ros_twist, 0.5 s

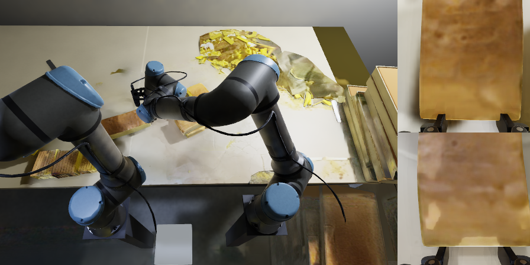R 490 190 18, -9 24 -97, 94 35 0, 58. L 389 451 21, 9 -23 -97, -93 -36 0, 58. Camera -187 -28 988, 51 -3 -86, -2 -100 2

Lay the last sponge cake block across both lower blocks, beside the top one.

right_twist: {linear: {x: 0.000, y: 0.000, z: 0.045}, angular: {x: 0.00, y: 0.00, z: 0.00}}
right_gripper: {position: 0.058}
left_twist: {linear: {x: 0.000, y: -0.001, z: 0.045}, angular: {x: 0.00, y: 0.00, z: 0.00}}
left_gripper: {position: 0.058}
